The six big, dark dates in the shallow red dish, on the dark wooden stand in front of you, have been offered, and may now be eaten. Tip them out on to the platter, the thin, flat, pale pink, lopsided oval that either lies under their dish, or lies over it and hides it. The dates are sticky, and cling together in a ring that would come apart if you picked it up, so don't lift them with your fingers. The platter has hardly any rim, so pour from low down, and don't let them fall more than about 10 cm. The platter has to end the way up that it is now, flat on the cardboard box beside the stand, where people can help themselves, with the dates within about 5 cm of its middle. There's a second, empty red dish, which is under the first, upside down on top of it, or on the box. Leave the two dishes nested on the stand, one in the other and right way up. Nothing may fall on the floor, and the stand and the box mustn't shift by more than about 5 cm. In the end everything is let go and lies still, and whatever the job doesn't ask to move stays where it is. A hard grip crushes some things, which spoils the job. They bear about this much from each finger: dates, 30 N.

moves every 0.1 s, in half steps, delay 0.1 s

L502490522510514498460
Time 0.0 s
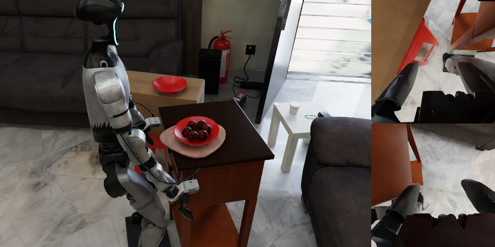C537 R507737425559581492513480403078e462658433 L461745543530593521528513405078e435661521

L500486520510514500460
L504476532516526498460
L510458540522532498479
L518444554528540498491
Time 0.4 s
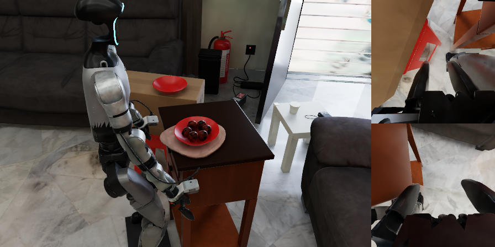C537 R507737425559581492513480403078e462658433 L459742547532592524520518404029e428661521

L516428548530542500500
L516418546532542502500
L516408538532542502500
L514400540532540504500
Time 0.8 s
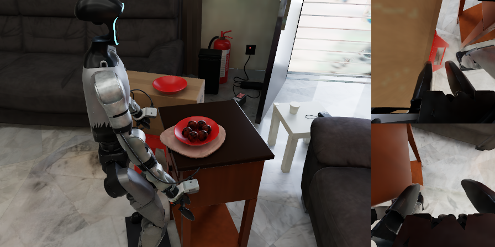C537 R507737425559581492513480403078e462658433 L459731555537587531498534406024e416658523

L514394534532540504500
L512388536532538504500
L514386534534538504500
L516384536534536506500
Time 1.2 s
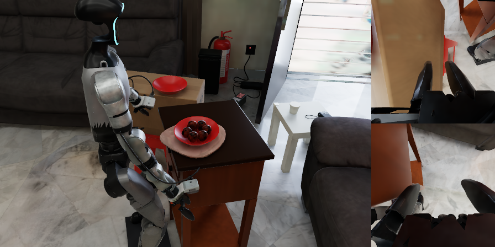C537 R507737425559581492513480403078e462658433 L459715560542583536475549417024e406651528

L520382540536536506500
L522384542536534508500
L528392544536532508500
L536394550536532508500
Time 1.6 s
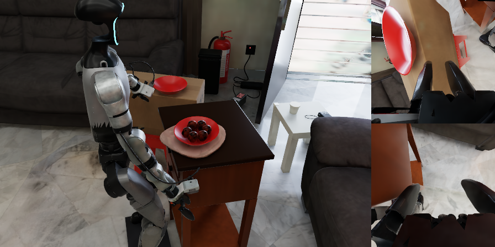C537 R507737425559581492513480403078e462658433 L461697565546579541455560434024e401642534

L526426538526520504500
L514458524516510500500
L504482512508502498500
L502486512508500498500
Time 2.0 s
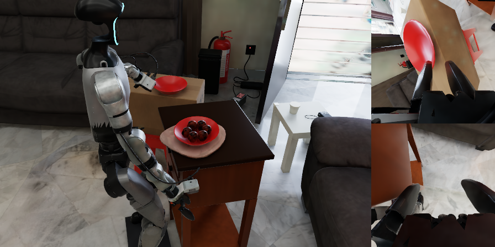C537 R507737425559581492513480403078e462658433 L464688569548576544446565447024e401637539

L502486512508500498500
L502486512506500498500
L502488510
L504492506
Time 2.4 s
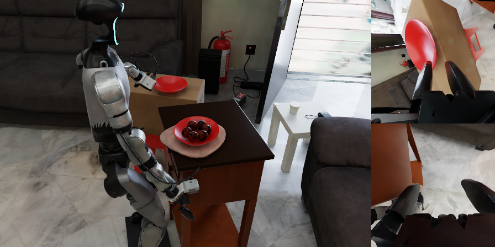C537 R507737425559581492513480403078e462658433 L464687570548575545446566448024e401637539

L502496502
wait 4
L506510506
L512518512
L514528514
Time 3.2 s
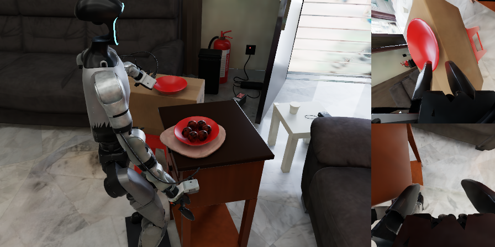C537 R507737425559581492513480403078e462658433 L465687571549574546447567449024e401637539

L512530512
L512530510
L512530512
L510528510
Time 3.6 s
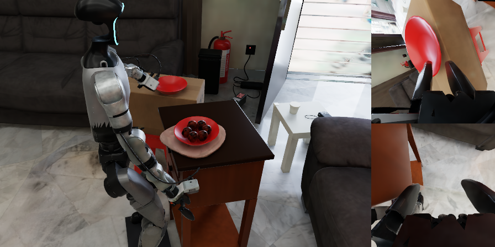C537 R507737425559581492513480403078e462658433 L468691574549574546446567449024e405640540

L510524508
L508522506
L506516504
L502512500
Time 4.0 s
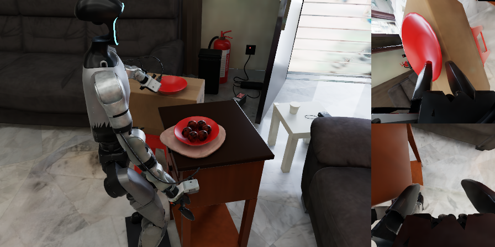C537 R507737425559581492513480403078e462658433 L470694576549574546446567449024e408642541

L502506498500500500475
L502504496500500500475
L504502498500500500489
L504502498500500498493
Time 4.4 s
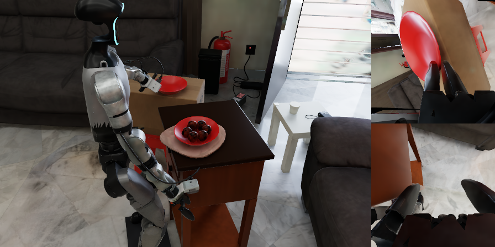C537 R507737425559581492513480403078e462658433 L470695576548574546446567449007e409642541

L502502498498500500493
L502502498500500500493
L502464498
L500426498
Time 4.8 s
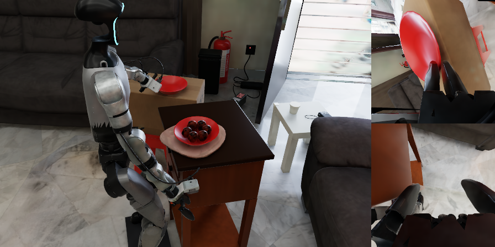C537 R507737425559581492513480403078e462658433 L470695576548575546446567449007e408641541

L504392500
L512380504500498492493
L512418502500500494493
L510456504502500494493
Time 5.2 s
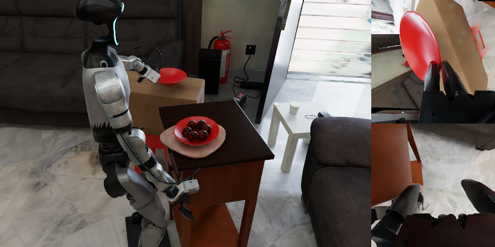C537 R507737425559581492513480403078e462658433 L469680575547576545444565449007e405635543

L506484504
L502490506
L502490506
L502492506
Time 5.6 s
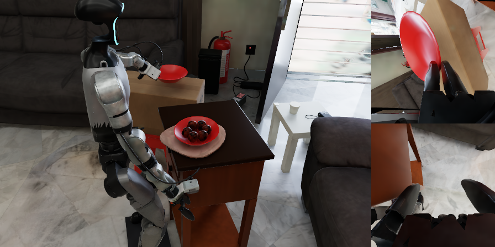C537 R507737425559581492513480403078e462658433 L470677575548575545445566449007e405634543

L502494504
L500496502
L500496502
hold
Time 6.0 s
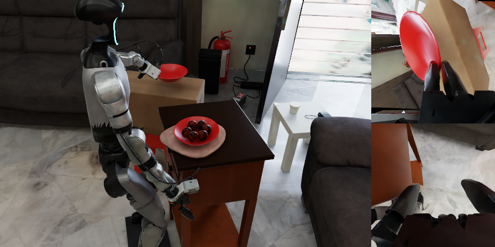C537 R507737425559581492513480403078e462658433 L470677576548575545445566449007e405634543

hold
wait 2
L510502494498504500493
L522502486498510498493
L528504480498514500493
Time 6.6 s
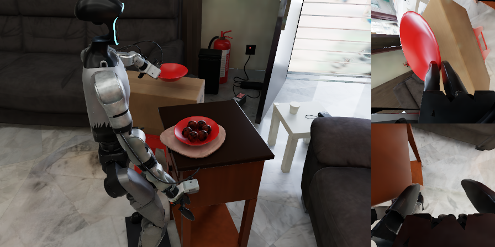C537 R507737425559581492513480403078e462658433 L471676576550574545445567450007e405634544

L528508478498514500493
L528506478500514500493
L526506478500514502493
L524506482500514502493
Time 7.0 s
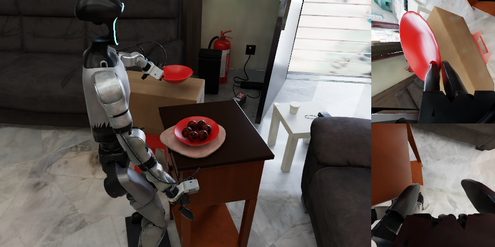C537 R507737425559581492513480403078e462658433 L476677572554574540442567453007e407634545

L524504482500514502493
L524506480500514502493
L526504478500516500493
L528504480502516500493
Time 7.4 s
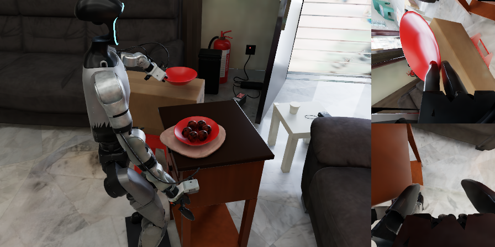C537 R507737425559581492513480403078e462658433 L480677569557574535439567458007e410634546

L528506480502516502493
L528504480502516502493
L524506480500514502493
L522506480500514502493
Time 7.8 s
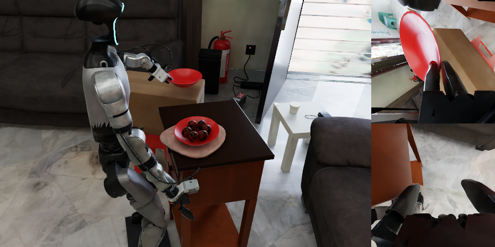C537 R507737425559581492513480403078e462658433 L485677565560574530436567464007e413635547

L524504478500514500493
L526504476500516502493
L528502476502516502493
L526504476502516502493
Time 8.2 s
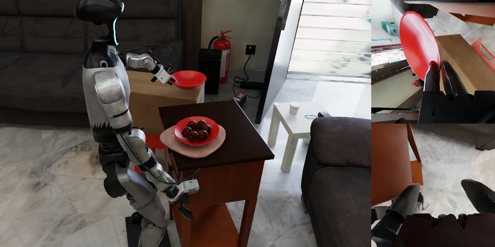C537 R507737425559581492513480403078e462658433 L490677562563574525433568469007e416636547

L524504478502514502493
L524504478500514500493
L526502478500514500493
L526504476500514500493
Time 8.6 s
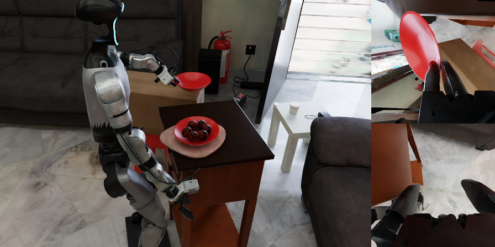C537 R507737425559581492513480403078e462658433 L494677558565573520431568474007e419637548

L526502474500516502493
L526502474500516502493
L526502474500516502493
L526502474500514500493
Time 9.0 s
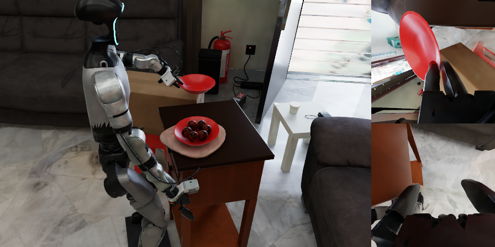C537 R507737425559581492513480403078e462658433 L498677555566574514429568480007e422637548

L526504472500514500493
L528502472500516500493
L528500472502516500493
L526502472502516502493
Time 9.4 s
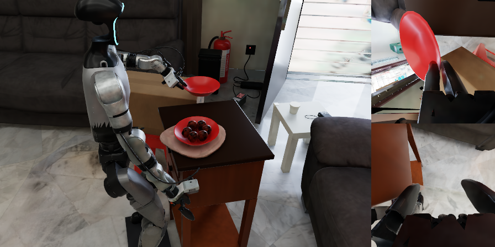C537 R507737425559581492513480403078e462658433 L503677551568573509428568486007e426638548

L526502472502514502493
L526500472500514502493
L526500472500516500493
L526500472500516500493
